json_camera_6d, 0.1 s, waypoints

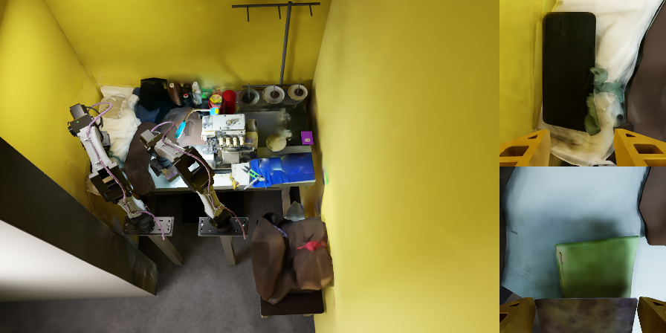R -364 3 1531, -9 36 93, 77 -57 29, 65. L -615 -88 1417, -21 23 95, 97 -11 23, 39. Camera 1421, -1 -45 -89
{"right": {"position": [-0.364, 0.003, 1.531], "rotation": [-0.636, -0.737, 0.227, 0.767, -0.571, 0.293], "gripper": 0.065}, "left": {"position": [-0.615, -0.088, 1.417], "rotation": [-0.155, -0.967, 0.200, 0.966, -0.107, 0.235], "gripper": 0.039}}

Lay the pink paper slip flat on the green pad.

{"right": {"position": [-0.365, 0.009, 1.568], "rotation": [-0.522, -0.809, 0.271, 0.851, -0.470, 0.236], "gripper": 0.058}, "left": {"position": [-0.614, -0.088, 1.418], "rotation": [-0.150, -0.969, 0.196, 0.968, -0.104, 0.229], "gripper": 0.038}}
